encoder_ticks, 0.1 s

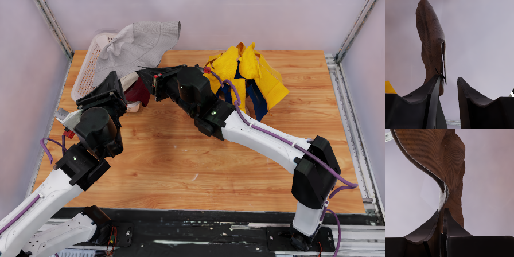R joints 53 103 90 9 12 108, 354 155 367, 75 66 -7, -26 19 -95, 5. L joints -38 50 50 0 -56 -99, 307 221 385, 95 30 -1, -5 16 99, 23. Camera -161 -6 962, 50 3 -87, 3 -100 -2
2650,3225,3075,2152,2182,3280,5,1613,2616,2617,2051,1415,919,23

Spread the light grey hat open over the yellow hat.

2652,3223,3071,2166,2184,3278,4,1613,2615,2614,2053,1415,921,24
